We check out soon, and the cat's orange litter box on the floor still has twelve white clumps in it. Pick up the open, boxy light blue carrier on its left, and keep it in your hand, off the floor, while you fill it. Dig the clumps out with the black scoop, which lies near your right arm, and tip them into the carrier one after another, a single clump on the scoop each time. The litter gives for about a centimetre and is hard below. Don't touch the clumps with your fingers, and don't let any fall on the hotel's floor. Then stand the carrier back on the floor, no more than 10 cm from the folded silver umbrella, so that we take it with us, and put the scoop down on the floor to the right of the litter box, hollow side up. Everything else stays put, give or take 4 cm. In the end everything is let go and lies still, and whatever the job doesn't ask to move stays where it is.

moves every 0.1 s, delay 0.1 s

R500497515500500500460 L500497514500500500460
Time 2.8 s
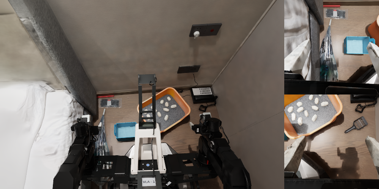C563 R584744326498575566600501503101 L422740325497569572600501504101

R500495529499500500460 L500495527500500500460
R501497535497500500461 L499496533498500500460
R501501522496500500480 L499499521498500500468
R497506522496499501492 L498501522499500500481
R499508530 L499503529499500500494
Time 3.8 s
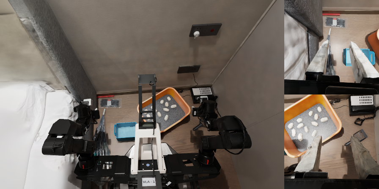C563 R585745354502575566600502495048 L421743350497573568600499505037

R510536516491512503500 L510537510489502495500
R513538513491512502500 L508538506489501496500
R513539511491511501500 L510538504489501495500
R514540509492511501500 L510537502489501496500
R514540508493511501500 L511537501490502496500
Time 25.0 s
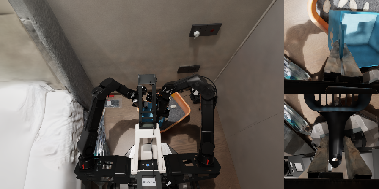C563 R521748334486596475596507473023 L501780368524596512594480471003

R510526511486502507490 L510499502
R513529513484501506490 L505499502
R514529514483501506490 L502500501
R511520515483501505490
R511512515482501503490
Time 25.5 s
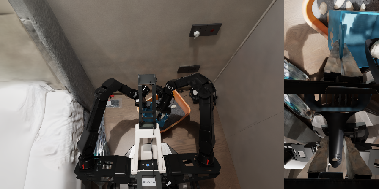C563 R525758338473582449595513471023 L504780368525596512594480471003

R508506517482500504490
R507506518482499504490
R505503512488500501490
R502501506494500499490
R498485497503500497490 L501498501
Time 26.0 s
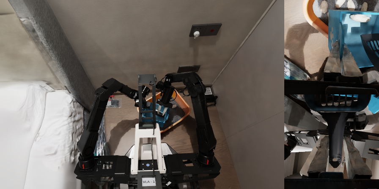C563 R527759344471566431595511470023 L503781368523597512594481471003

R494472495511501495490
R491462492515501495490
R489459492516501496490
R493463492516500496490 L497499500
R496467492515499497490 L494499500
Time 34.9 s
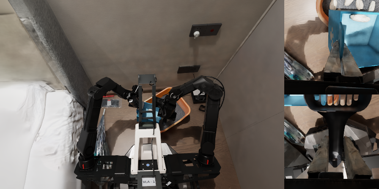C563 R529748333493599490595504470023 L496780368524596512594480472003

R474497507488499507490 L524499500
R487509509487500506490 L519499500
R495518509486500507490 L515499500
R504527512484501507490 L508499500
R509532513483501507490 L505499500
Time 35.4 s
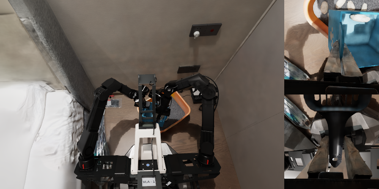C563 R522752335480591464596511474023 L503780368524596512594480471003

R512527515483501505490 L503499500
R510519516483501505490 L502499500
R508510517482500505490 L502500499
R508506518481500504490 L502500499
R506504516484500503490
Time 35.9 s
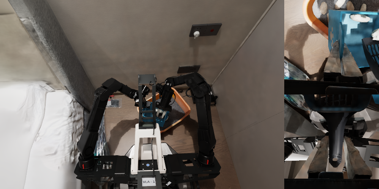C563 R526758342472573437595513472023 L503780368523596513594481472003

R505505513487500502490 L502499499
R500494504496501500490 L501499501
R497484499505502496490
R493470494512500496490
R491462493516500496490
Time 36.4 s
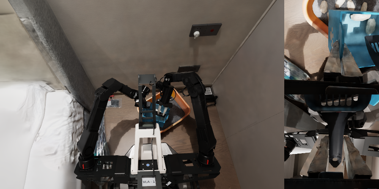C563 R527754343476572435596506471023 L503781368523597512594481471003

R490461492516501497490 L499499500
R490462492516500498490 L497499501
R492469493513500498490 L490499500
R493475492511499498490 L484500500
R497487493508499498490 L476501498
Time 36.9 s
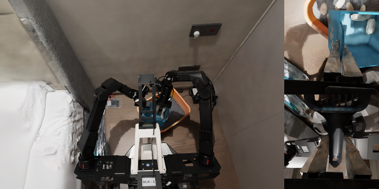C563 R523740340482589457595505470023 L502779369525596513594479471003

R498494493505499499490 L471502498
R501500495504500498490 L465501499
R501503495503500498490 L461501499
R502504495503500498490 L460501498
R503505495503500498490 L460501498
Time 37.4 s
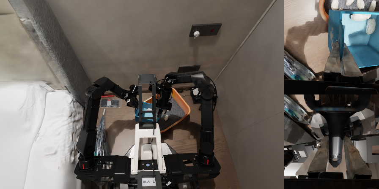C563 R524740337487592464596502471023 L486780368525596513594480471003

R503505496503500498490 L460501497
R503505496503500498490 L460501498
R503509496503498499490 L462501498
R503513495502496499490 L466501498
R505521495502493499490 L475501497
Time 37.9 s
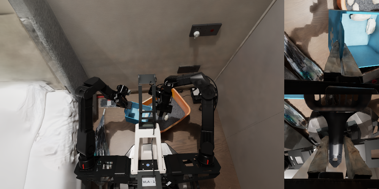C563 R526744335491594468597501474023 L469780368525596513594480471003

R506528496502490500490 L482501498
R509534496501488499490 L487501498
R510537496501487499490 L488501498
R510538496501487499490 L489502498
R511538497501487499490 L489502497
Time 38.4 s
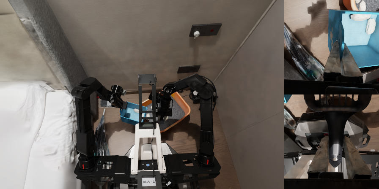C563 R529759334496595471600503497023 L463780367524596513594480472003

R511538498501487499490 L489501498
R511539498501487498490 L489501497
R511539499501486498490 L489501498
R511539499501486499490 L489501497
R511539500501487499490 L489501497
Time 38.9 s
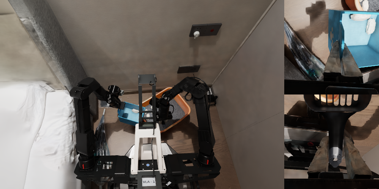C563 R533777334503597474597503524023 L459780367525596513594480471003

R512539501500487499490 L489501498
R511539502500486499490 L489501498
R511539503501487498490 L488501498
R510539503501487498490 L489501497
R510540503501486499490 L489501497
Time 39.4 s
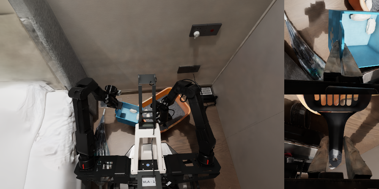C563 R537794337509597479588502548023 L454779367525596513594480471003

R507525500500492499490 L492501497
R507522500500494499490 L493501497
R506523503500492500490 L493501497
R506524505501493499490 L493501497
R505516501500496499490 L494501498
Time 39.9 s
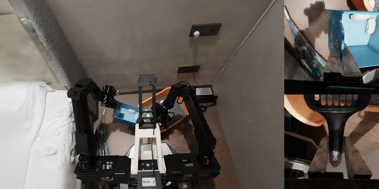C563 R540806338513597482579501562023 L452779367525596513594480471003

R502513502500497500490 L495501498
R502512503500496500490 L495501497
R502512504501497500490 L496501497
R502511502500497500490 L496501497
R502510502500497500490 L496501497
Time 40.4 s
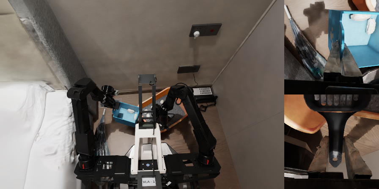C563 R541811339515597483574501567023 L450779367525596513594480471003

R502509503501497500490 L496501497
R502509503 L496501497
R502509503500498500490 L496501497
R501506502 L497501496
R501503502 L498501496
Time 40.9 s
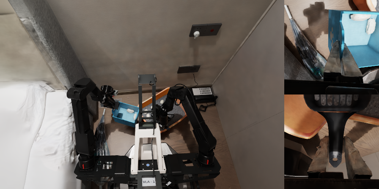C563 R541815339516597484571500570023 L450779367524596513594480471003

R500502501 L498501497
R500501501 L498501497
L498501497
L499501498
hold
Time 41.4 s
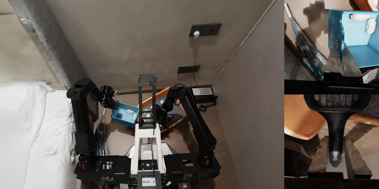C563 R541815340516597484571500570023 L449780366524596512594480471003

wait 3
R497509503
R494517506
R493522506
R493523504
R489516508
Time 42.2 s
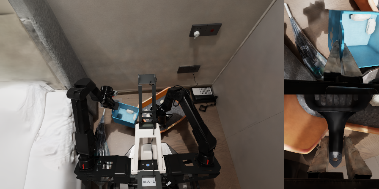C563 R538822344515598486572499570023 L449780366524596512594480471003

R485508513
R482504517500500501490
R480504520502500502490
R481504517502500502490
R481504516502500502490
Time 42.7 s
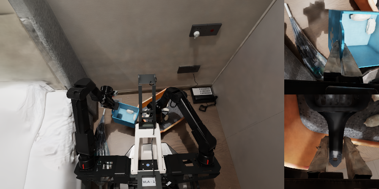C563 R531825352514598486571500570023 L449780366524596512594480471003

R491498506506501506490
R500493495511502510490
R506478482508506507490
R504466482506512505490
R498456483504515504490
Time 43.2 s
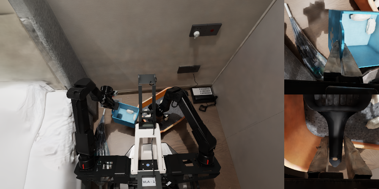C563 R530820348504600496578499563023 L449780366524596512594480471003

R496450483503517502490
R495449483502517501490
R493449483502517502490
R493449484502517502490
R493449485502517502490
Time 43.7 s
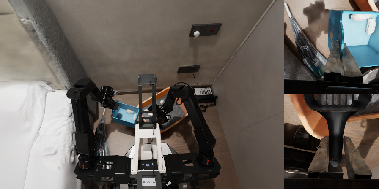C563 R529798339502600499595498533023 L449780366524596512594480471003

R492449487502517502490
R492450488502517502490
R491450490502517502490
R491450492501517502490
R490450495502516503490
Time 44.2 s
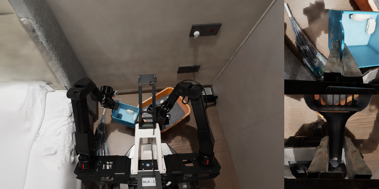C563 R527775332502600500600498498023 L449780366524596512594480471003

R491450495502516502490
R492450496502516502490
R492450497502516502490
R494468499501508502490
R496487500
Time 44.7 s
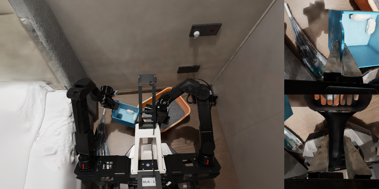C563 R524754330501600501595500470023 L449780366524596512594480471003

R499498500
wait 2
R500497501499500501490 L514500501
R499495502497500502490 L529500501
R498494503496500503490 L539499500
R498493504497500503490 L540498502
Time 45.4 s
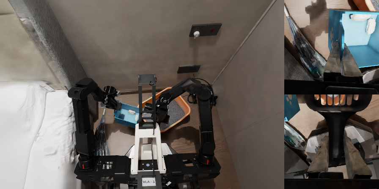C563 R523753330498600498596501472023 L457780366523597512594481472003

R498493504497501502490 L539498503
R498493504496501502490 L540499502
R498494504496500503490 L540499501
R498494504496500503490 L540499501
R498494504496501502490 L539498502
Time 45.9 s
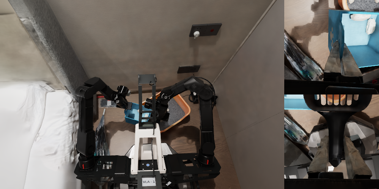C563 R522750332495599491596503472023 L475780367523596512594481472003

R498494505496501502490 L539498502
R498494505496500502490 L539498503
R499494505496501502490 L540498503
R499495504496501503490 L538498502
R499495504496500503490 L536498502
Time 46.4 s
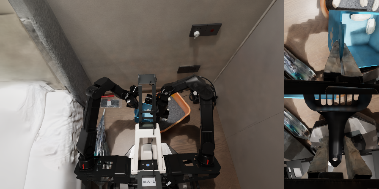C563 R521747333491598484596504472023 L493781367523597511594481472003

R501501505494500504490 L530497502
R502506506491500505490 L525497503
R506516508488501506490 L518497503
R508522508486501506490 L513498502
R512527510485502506490 L507498502
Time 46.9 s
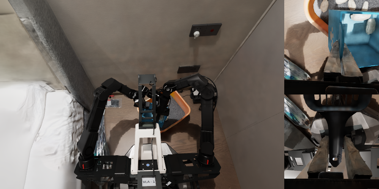C563 R522751335482592465596509474023 L503781368524597511594480471003

R513528511483501506490 L503497502
R512521513482501505490 L501497502
R510513515482501503490 L501497502
R508507516482500503490 L502497503
R507505516482499504490 L502497502
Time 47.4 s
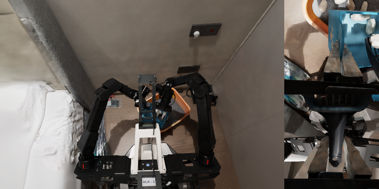C563 R526757340473574439595513473023 L503781368523597511594481471003

R505503512486500503490 L501497502
R503503508491501500490 L502498500
R499489500500501497490 L501498501
R494477495508501495490 L501498501
R491465492514500495490
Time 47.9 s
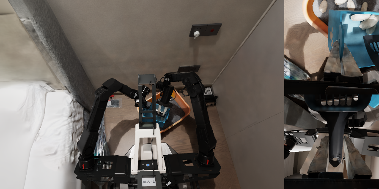C563 R527755343475569433596507471023 L503780368523597512594481471003

R490461492517500496490
R490462492516500496490 L497500500
R491465492515500497490 L493500500
R493475492512500497490 L485501500
R495483492509499498490 L479502500
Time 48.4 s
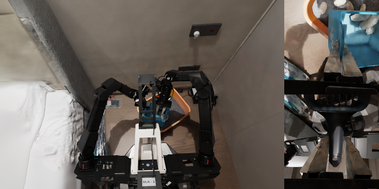C563 R523740341481587455595505470023 L502779369525596513594479472003

R499493492506499498490 L472502499
R502500492504499498490 L467502499
R503504494504500497490 L463501499
R503504495503500497490 L461502499
R503505494503500498490 L460502498
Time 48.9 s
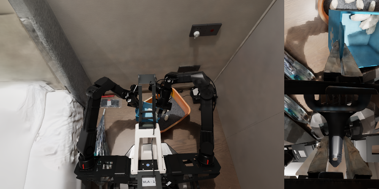C563 R524740338487592462596502472023 L487779368525596513594479471003

R503505495503500498490 L459502498
R503507495503500498490 L461502498
R503510496503501498490 L463502498
R503517496501502498490 L473502498
R504523498500503499490 L482502498
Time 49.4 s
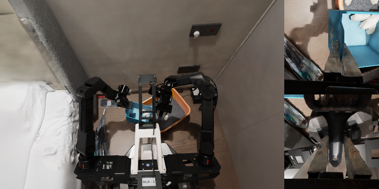C563 R525745336489594467596501471023 L471779367524596513594480472003

R505530500499505499490 L492502498
R506534500498505500490 L495501499
R506537501498505500490 L497502499
R507538501498506499490 L497502499
R506538500498506499490 L498502498
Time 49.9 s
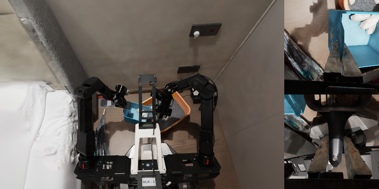C563 R527760337485593467593502464023 L469779368524596513594480472003

R506538499498505499490 L498502498
R506539499497505499490 L498501498
R507539500497505499490 L499501499
R507539500498505499490
R507539499497505499490
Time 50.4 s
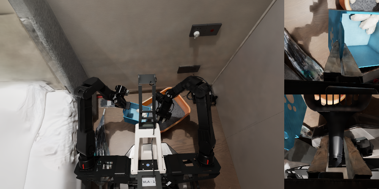C563 R528778338481592467590502456023 L469780367524596512594480472003

R507539498497505500490
R507540499497505500490
R507537498497504499490
R506531498498504499490
R504525498498503500490
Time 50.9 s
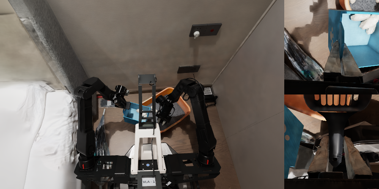C563 R530795339478591465586501449023 L469780367524596512594480472003

R503515498
R503513499499502499490
R501512500
R501512500499502500490
R501511499
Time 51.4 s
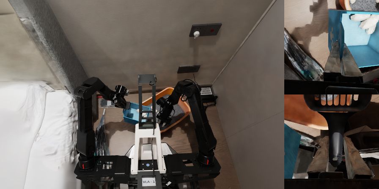C563 R531801339478591465585500447023 L469780367524596512594480472003

R501510500
R501509500499502501490
R501508500
R502508500
R500506500
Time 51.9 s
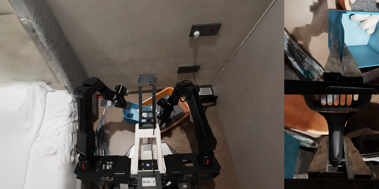C563 R532805339477590464584500446023 L469780367524596512594480472003

R500503500
hold
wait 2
R494510497
R488519494499501501490
R493527496496500502490
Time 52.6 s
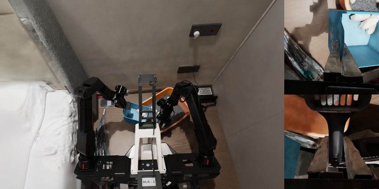C563 R530809339476590465584501445023 L469780367524596512594480472003

R499529501494500503490
R508525508501500498490
R511520509507500493490
R510514508508500492490
R509512509508500493490
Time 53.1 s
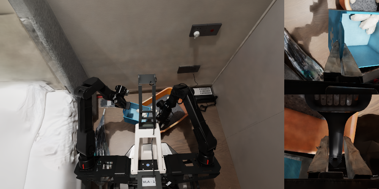C563 R532819343479593469584501445023 L469780367524596512594480472003

R510512510508500494490
R510511514508500495490
R511511516508500495490
R511511517508501495490
R504502506510500493490
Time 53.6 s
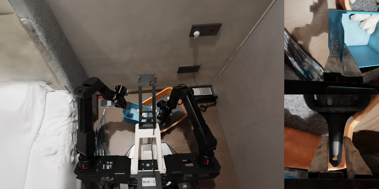C563 R537824349488597481584500445023 L469780367524596512594480472003

R498493497514500490490
R491473485509497493490
R488458482505494498490
R490444488505494500490
R491437489504494501490
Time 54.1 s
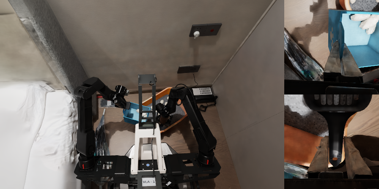C563 R536812344500600496587498450023 L469780367524596512594480472003

R490433489503493501490
R491433489502493501490
R491433489502493502490
R491433488503493502490
R491434488503492502490
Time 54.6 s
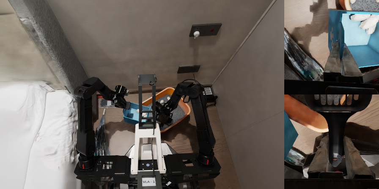C563 R534782336502600498592497460023 L469780367524596512594480472003

R490435488502492502490
R490434489502492502490
R490434488502492502490
R492459493502494503490
R494484498501496503490
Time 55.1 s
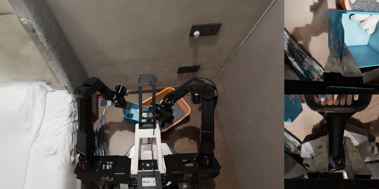C563 R530754330500600500596499470023 L469780367524596512594480472003

R499497501
hold
hold
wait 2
R496496502498500501490 L514500500500500499498
R492493503496500503490 L529500501
